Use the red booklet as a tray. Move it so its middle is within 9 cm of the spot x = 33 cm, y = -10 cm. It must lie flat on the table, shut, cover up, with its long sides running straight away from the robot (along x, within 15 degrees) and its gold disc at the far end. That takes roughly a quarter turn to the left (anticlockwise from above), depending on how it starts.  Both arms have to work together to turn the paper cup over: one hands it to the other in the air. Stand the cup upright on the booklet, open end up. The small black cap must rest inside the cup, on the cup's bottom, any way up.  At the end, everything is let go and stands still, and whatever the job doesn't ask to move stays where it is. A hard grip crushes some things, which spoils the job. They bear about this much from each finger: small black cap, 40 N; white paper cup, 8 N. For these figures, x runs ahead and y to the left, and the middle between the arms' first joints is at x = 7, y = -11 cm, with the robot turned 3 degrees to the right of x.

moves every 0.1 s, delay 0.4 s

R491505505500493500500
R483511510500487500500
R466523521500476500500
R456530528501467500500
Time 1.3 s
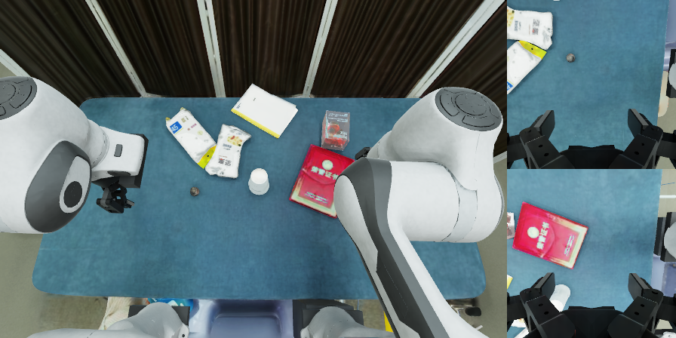C569 R558649292498600498495498400085e556564176 L435646299500600503495503400085e430565178

R450533532501464500500
R452533531501465500500
R456533530500465501500
R455535529500464500500
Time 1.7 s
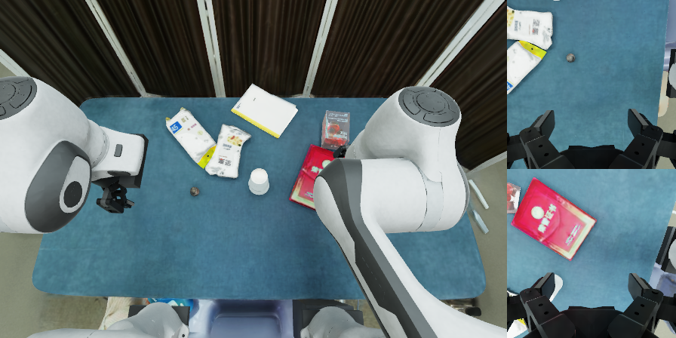C569 R546657299499600498530499405085e558560186 L435646299500600503495503400085e430565178

R456538529501464500500
R457540528501464500500
R462545525501465500500
R466547524500465500500
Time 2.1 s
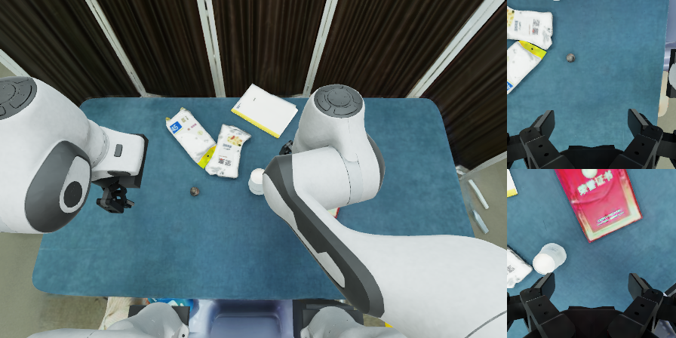C569 R526671311499600498575499434085e556556209 L435646299500600503495503400085e430565178

R476542517501471500500
R486534511500478500500
R496515505501489500500
R499504502
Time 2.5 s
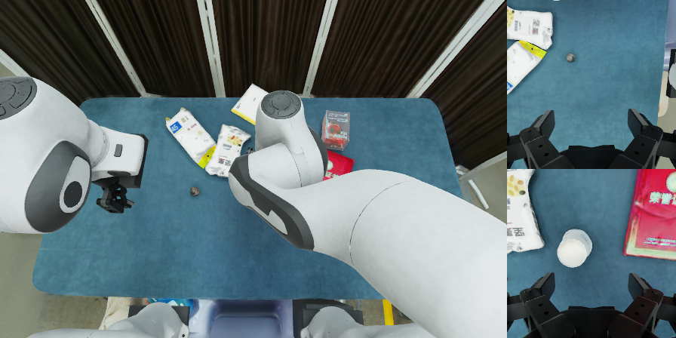C569 R510690321500600499598500482085e548559230 L435646299500600503495503400085e430565178

R500498501
hold
hold
hold
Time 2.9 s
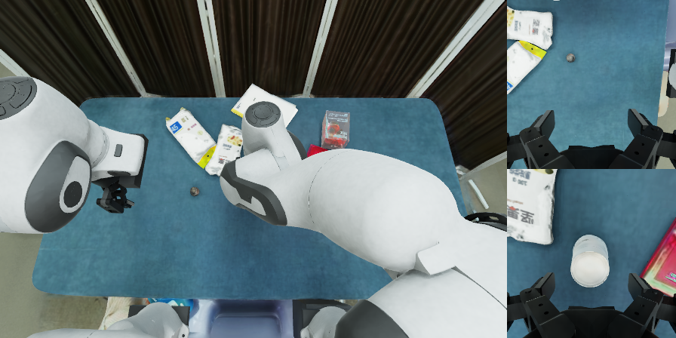C569 R506698324500600500600500501085e544562241 L435646299500600503495503400085e430565178

hold
R500503500500500500483
R499506500500500500483
R499508501500500500487
R498508501
R498507502
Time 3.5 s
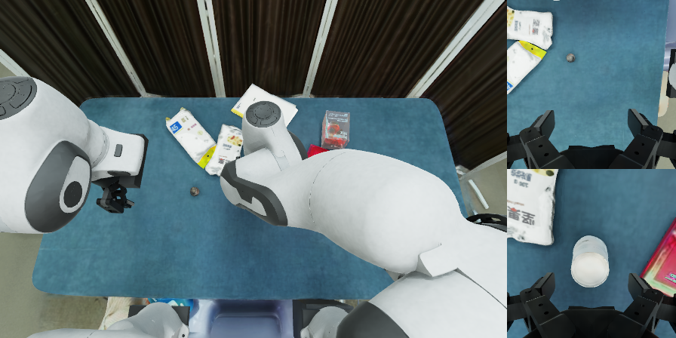C569 R506698324500600500600500501081e544562241 L435646299500600503495503400085e430565178

R498506501
R500500500
R500500500
hold
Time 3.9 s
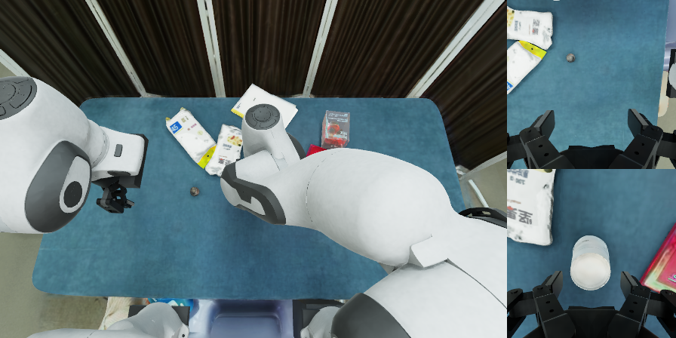C569 R506701323500600500600500501068e543563242 L435646299500600503495503400085e430565178

hold
hold
hold
R499502502
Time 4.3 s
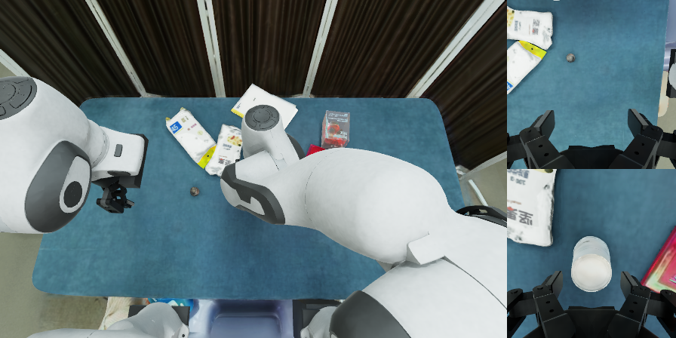C569 R506702323500600500600500501068e543563243 L435646299500600503495503400085e430565178

R499504503
R499506502
R500507501
R500506500
R500506500500500500489
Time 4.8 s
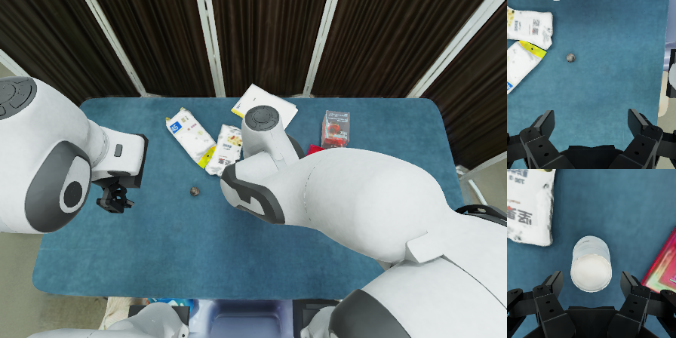C569 R505702324500600500600500501068e543564243 L435646299500600503495503400085e430565178

R501507500500500500489
R501507500500500500492
R500506501
R500506501
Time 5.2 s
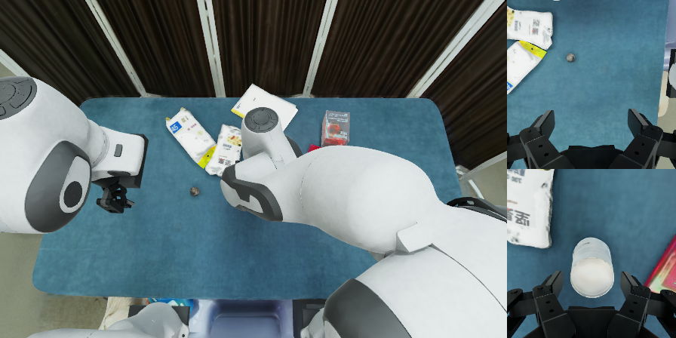C569 R505705324500600500600500501065e542565245 L435646299500600503495503400085e430565178

R500505501
R500504500
R500502500
R500502500
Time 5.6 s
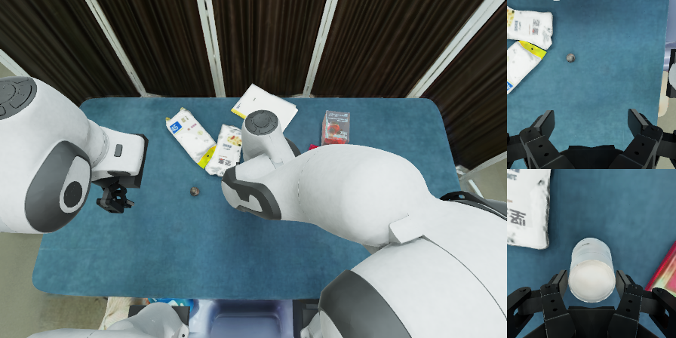C569 R505707324500600500600500501057e542565247 L435646299500600503495503400085e430565178

R500504500
R500504500
R500504501
R501503501
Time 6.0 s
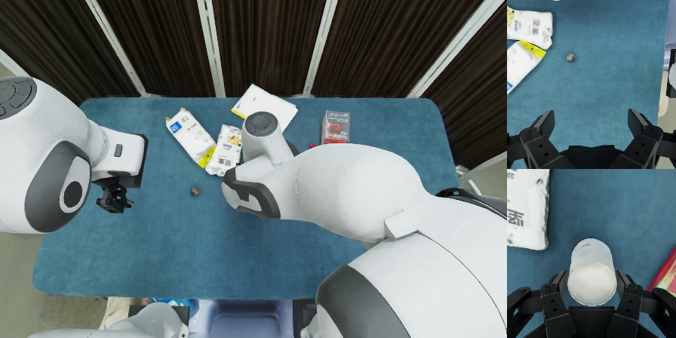C569 R505709324500600500600500501057e541566248 L435646299500600503495503400085e430565178

R501503501
R501503500
R500503500
R500504500
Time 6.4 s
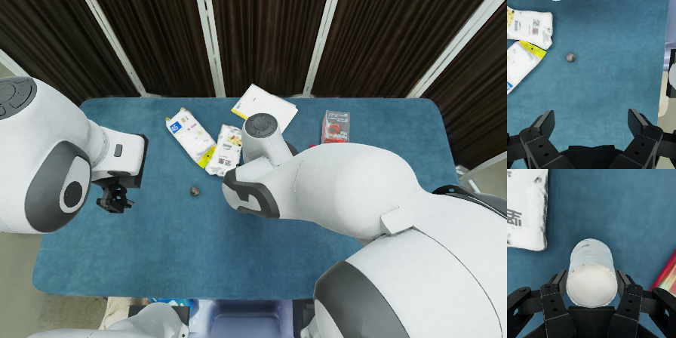C569 R505710324500600500600500501057e541567249 L435646299500600503495503400085e430565178

R500500500
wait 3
R500497500
R500493500
R504478499 L503501501
R508465498 L506502501
R522452497 L525508506500502500500
R532449495 L542514510500503500500
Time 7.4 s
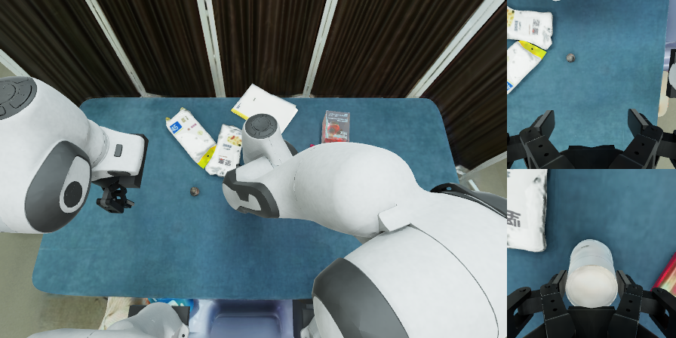C569 R505710324500600500600500501057e541566248 L435646299500600503495503400085e430565178

R545455495 L557520514500503500500
R550460495 L559520514500503500500
R555469494 L559519515500504500500
R556471494 L560519515499504500500
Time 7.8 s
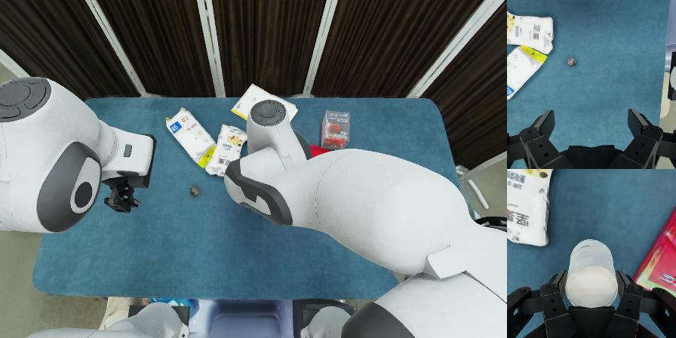C569 R513692324500600500600499501057e547561236 L444649300500600503492503400085e430563182

R558474494 L560520515499504499500
R559475495 L560520515500504499500
R560479495 L559519514500503500500
R560480494 L560520514500503500500
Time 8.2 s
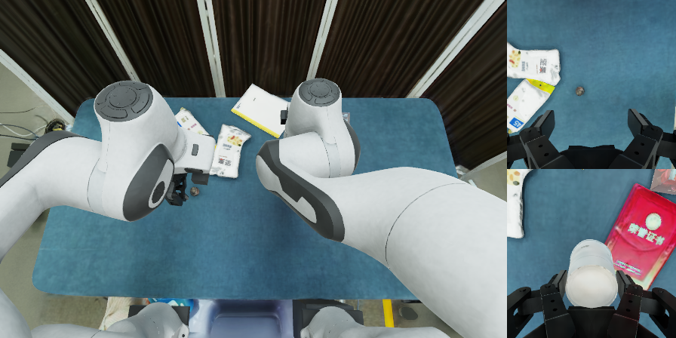C569 R532679323500600500600500501057e554557223 L466656305500600503487503401085e431559193

R560481494 L559521516500504501500
R560481495 L558522516500504500500
R561483495 L559522515500504500500
R561485495 L559521515500503500500
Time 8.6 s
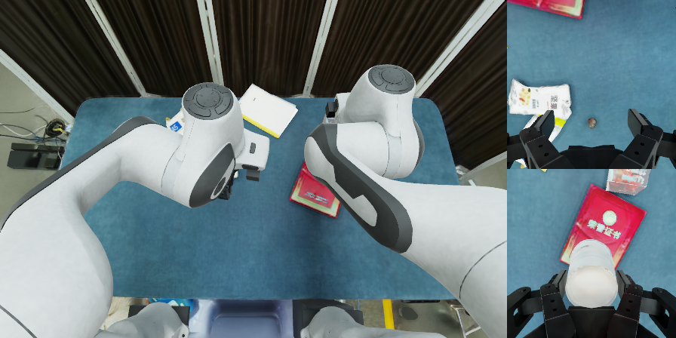C569 R561668320500600500600500501057e559556212 L495665311501600503480503402085e438557214

R561485495 L559522515500503501500
R561486496 L559523515500504501500
R562487497 L558524516500504501500
R562488497 L557524515500504501500
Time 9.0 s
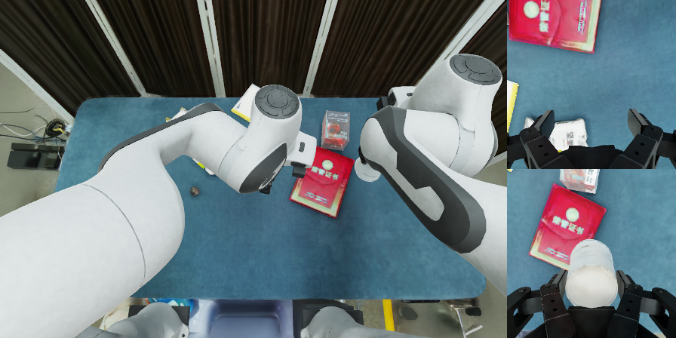C569 R587661318500600500600500501057e562556209 L519675316502600503474503403085e447560235

R562488497 L557525515500504501500
R561488497 L557526514500503501500
R551491498 L556530514500503501500
R541493498 L555532514500504501500
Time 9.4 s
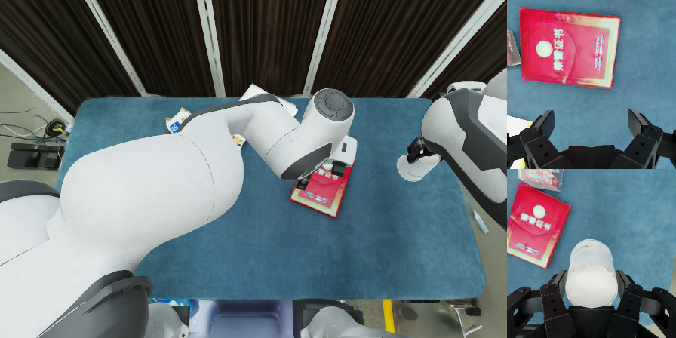C569 R613655316501600500600499501057e565556212 L544685321502600503468503405085e458571253

R519496500 L546532512498503501500
R506498501 L539530510497503502500
R497500501 L521517507
R498500500 L509506504
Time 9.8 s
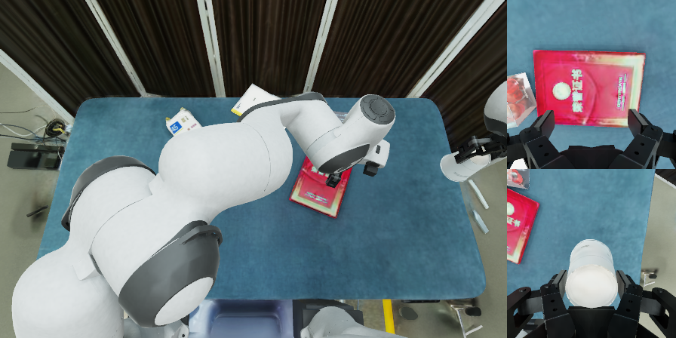C569 R634652315501600500600499501057e567557218 L564696325501600503463503407085e470585264

L499498501
L497498502
L499502500
hold
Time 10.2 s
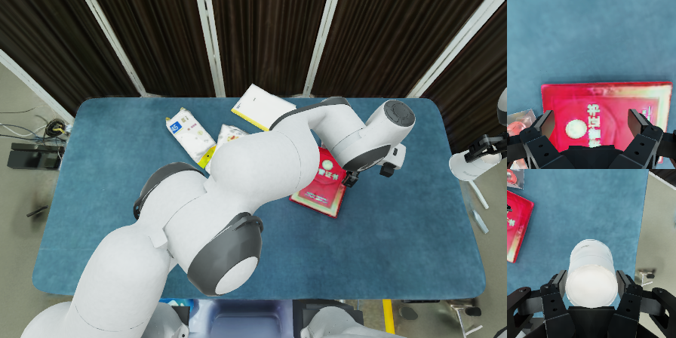C569 R637651315501600500600499501057e568557221 L578706327500600500459500409085e481602269

hold
hold
hold
hold
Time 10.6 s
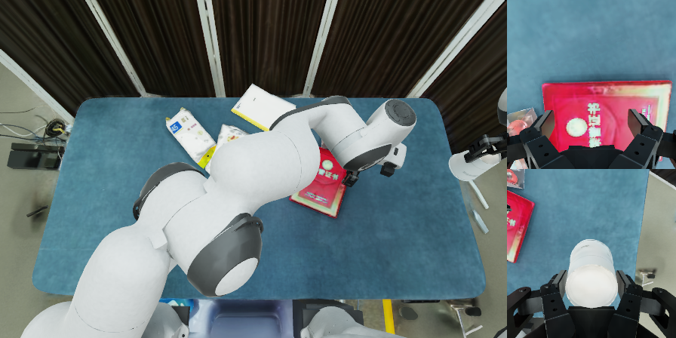C569 R637651315500600500600500501057e568557221 L577706327500600500459500409085e481602269

L505505498
L510510496
L520522492
L525529490
L523535491
L518535494
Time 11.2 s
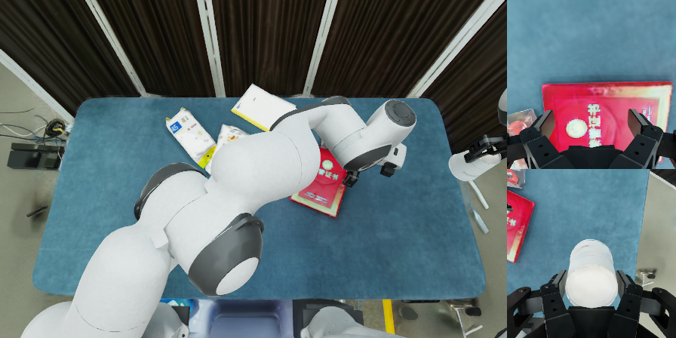C569 R637651315500600500600500501057e568557221 L579708327500600500459500409085e483605269

L508525500
L502518502
L493507504500499500500
L488503505
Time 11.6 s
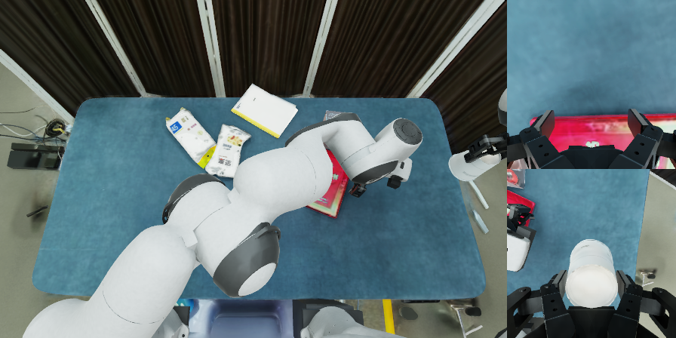C569 R637651314500600500600500501057e568557221 L588721322500600500459499409085e489615268

L477500506500497500500
L470499505500496500500
L461499504500494500500
L457499504500493499500
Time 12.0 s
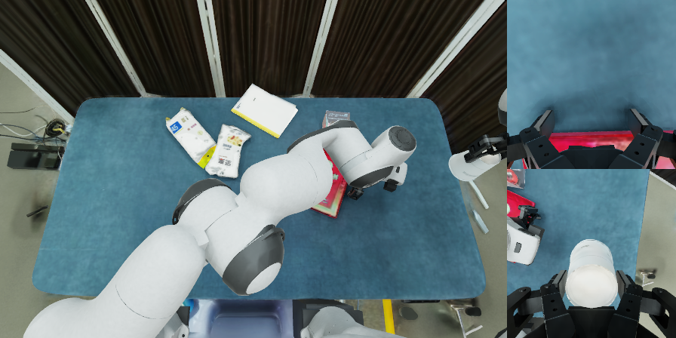C569 R637651314500600500600500501057e568557221 L586726324500600500461500408085e489618269

L453500503500493499500
L453499501500493500500
L454499499500493500500
L455499498500493500500
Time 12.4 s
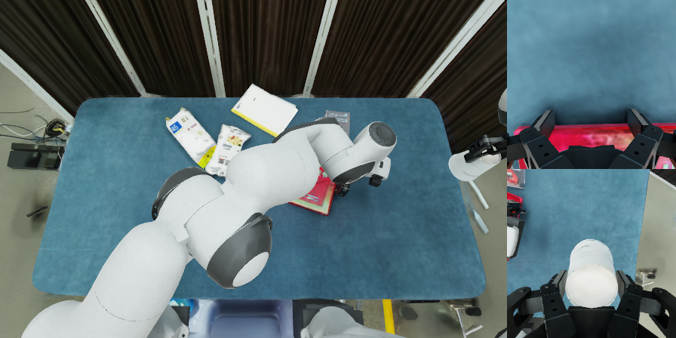C569 R637651314500600500600500501057e568557221 L572726327500600500468500405085e483608271

L458500497500493500500
L462500498500494500500
L480497497500497499500
L492494497
